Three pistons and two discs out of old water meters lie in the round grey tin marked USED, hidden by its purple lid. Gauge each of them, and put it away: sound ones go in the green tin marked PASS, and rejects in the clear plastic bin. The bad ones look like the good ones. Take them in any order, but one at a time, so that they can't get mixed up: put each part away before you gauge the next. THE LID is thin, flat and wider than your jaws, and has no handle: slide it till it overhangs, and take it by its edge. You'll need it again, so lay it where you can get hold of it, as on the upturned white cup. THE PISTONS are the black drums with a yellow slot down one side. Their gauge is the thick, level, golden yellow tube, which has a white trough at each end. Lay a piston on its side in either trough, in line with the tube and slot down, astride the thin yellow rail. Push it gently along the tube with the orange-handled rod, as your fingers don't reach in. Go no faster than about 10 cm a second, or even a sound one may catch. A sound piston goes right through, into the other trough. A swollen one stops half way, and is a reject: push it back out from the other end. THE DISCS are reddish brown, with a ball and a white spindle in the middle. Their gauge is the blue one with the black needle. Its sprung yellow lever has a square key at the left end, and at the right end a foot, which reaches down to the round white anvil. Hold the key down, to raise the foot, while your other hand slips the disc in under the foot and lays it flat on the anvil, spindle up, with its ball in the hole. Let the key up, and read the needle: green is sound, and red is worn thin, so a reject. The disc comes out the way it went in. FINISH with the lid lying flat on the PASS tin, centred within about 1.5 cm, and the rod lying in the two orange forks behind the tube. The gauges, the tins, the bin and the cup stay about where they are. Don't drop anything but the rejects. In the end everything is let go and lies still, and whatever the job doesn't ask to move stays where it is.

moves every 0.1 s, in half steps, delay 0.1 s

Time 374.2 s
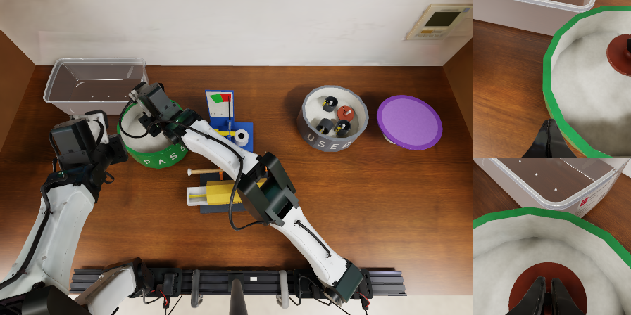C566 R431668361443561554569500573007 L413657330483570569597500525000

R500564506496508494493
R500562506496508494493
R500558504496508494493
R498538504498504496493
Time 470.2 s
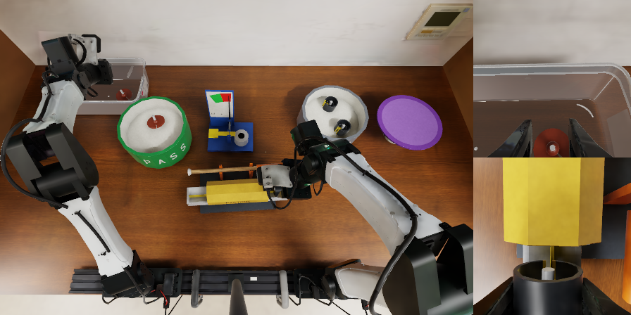C566 R527675302467594498495500600044 L395659398500560580600502499027

R498514498494500498490
R498512500494500498490
R498512504494500498490
R498512508
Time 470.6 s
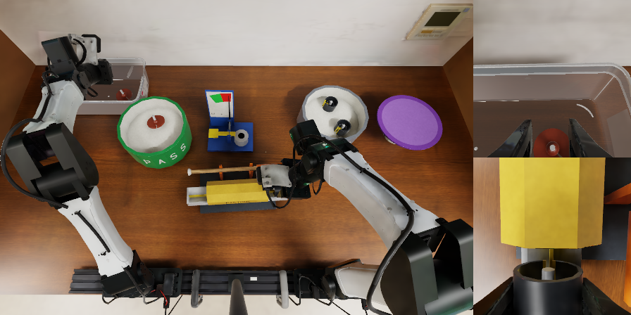C566 R527676302467594498495501600044 L395659398500560580600502499027

R500514506
R500514506
R500514506
R500512508
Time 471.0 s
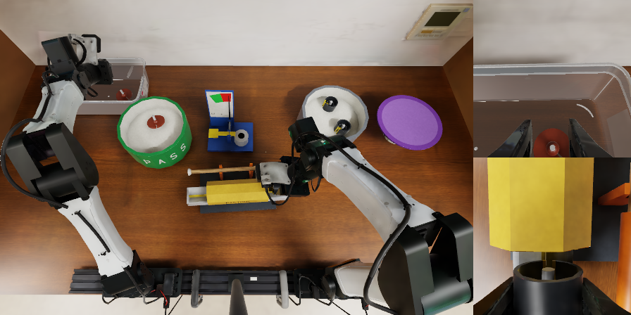C566 R526676304467594497495501600044 L395659398500560580600502499027

R502512508
R502514508
R504514506
R506514500494500498490
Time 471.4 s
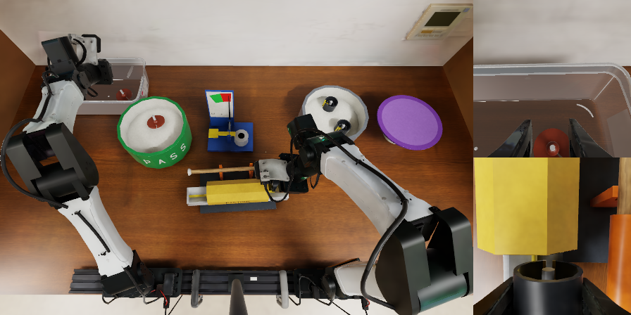C566 R526676306467594498495501600044 L395659398500560580600502499027

R506514496494500498490
R506516490
R505516484
R507518480496500500490
R509518476
R509520472
R507518476498500500490
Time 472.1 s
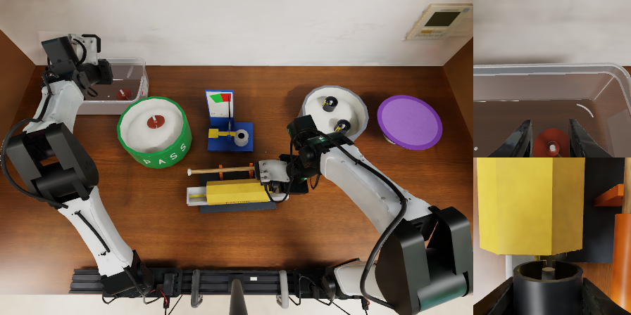C566 R526676305467594497495502600044 L395659398500560580600502499027

R505514480
R505514482
R505514484
R505516484
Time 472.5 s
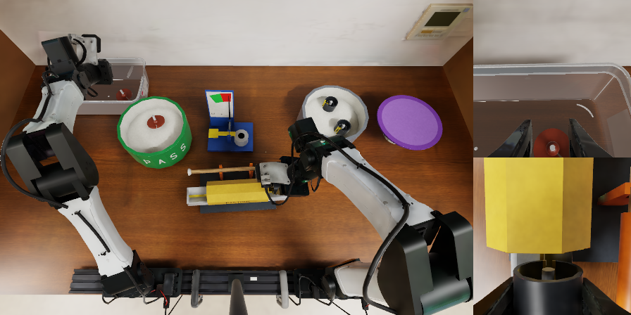C566 R526677304467594498495501600044 L395659398500560580600502499027

R503514484
R503514484
R503514486
R503514486
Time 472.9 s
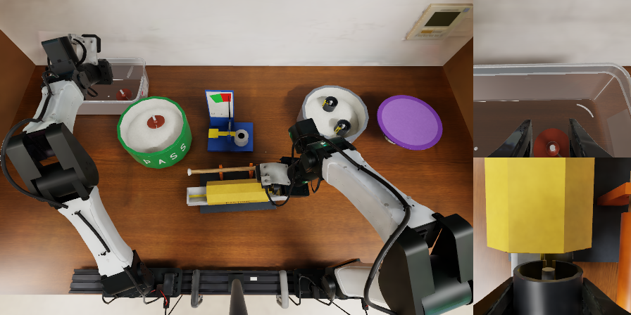C566 R526677304467594499495500600044 L395659398500560580600502499027

R503514486494500498490
R503514486494500498490
R503514488494500498490
R504512490494500498490
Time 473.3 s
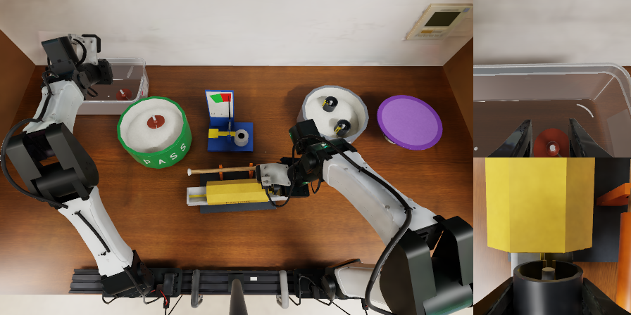C566 R526677304466594500495498600044 L395659398500560580600502499027

R504512490494500498490
R502512490494500498490
R502512490494500498490
R504512492494500498490
R502512492494500498490
R502512492494500498490
R502512492494500498490
R502512492494500498490
R502500494496500500490
R502488498500500500490
R502480494
R504474492504500502490
R500472496508500504490
R498472496510500504490
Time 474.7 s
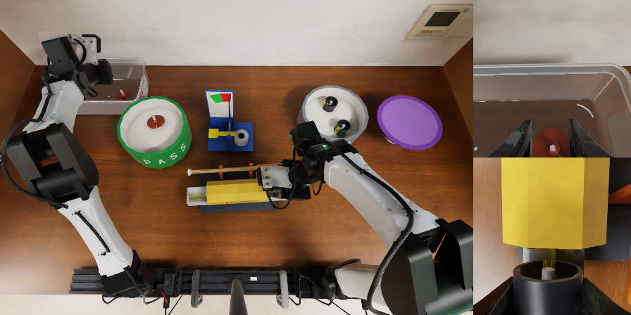C566 R527676301467594498495500600044 L395659398500560580600502499027

R496476498510500504490
R496480502508500504490
R494482506506500502490
R494482508
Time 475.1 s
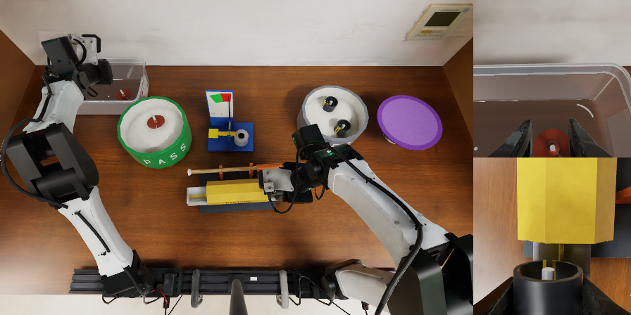C566 R527675300466594500495498600044 L395659398500560580600502499027

R494482510506500502490
R494482510506500502490
R494484510506500502490
R496486510
R497488512
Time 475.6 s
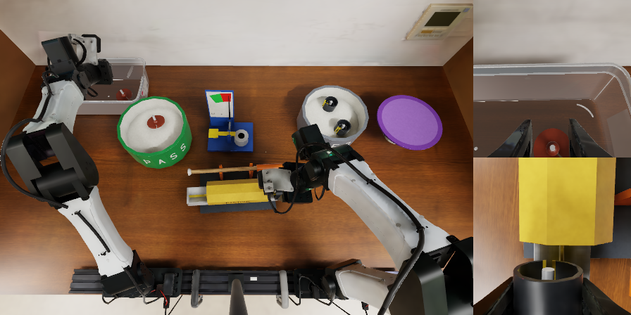C566 R527674299466594501495497600044 L395659398500560580600502499027

R497488512
R498490510
R500496504
R500498502
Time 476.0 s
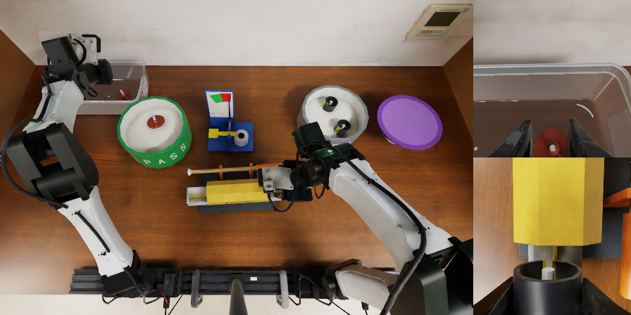C566 R526673301466594502495496600044 L395659398500560580600502499027

hold
R500508502496500500490
R500516500492500498490
R500524500490500496490
R502532498486500497490
R502532496486500497490
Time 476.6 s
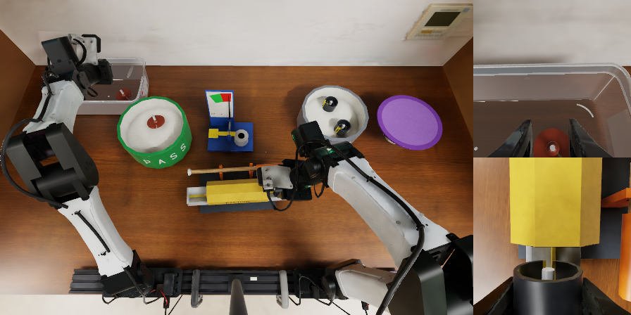C566 R526673301466594501495497600044 L395659398500560580600502499027

R500528498488500497490
R500520500490500498490
R500516500492500498490
R500514502494498498490
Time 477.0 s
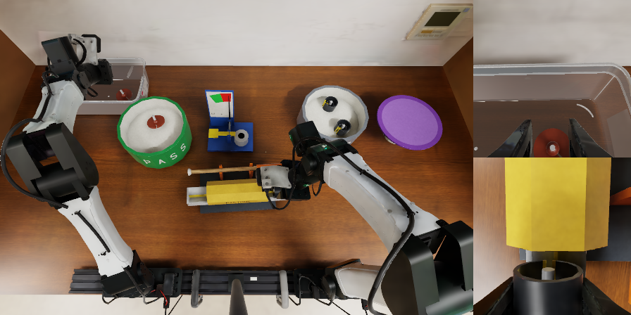C566 R526676301467594497495501600044 L395659398500560580600502499027

R500514504494500498490
R502514506494500498490
R502514506494500498490
R502514508
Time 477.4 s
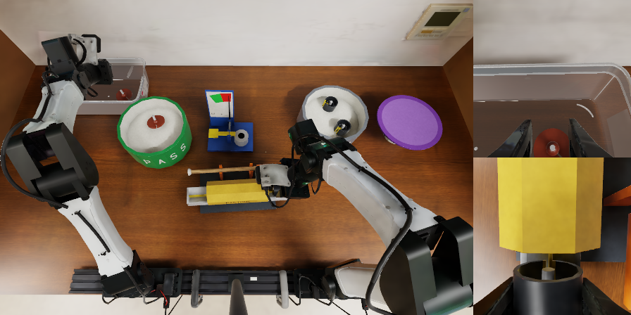C566 R526676302467594497495501600044 L395659398500560580600502499027

R502514508
R504514508
R504514508
R504516508
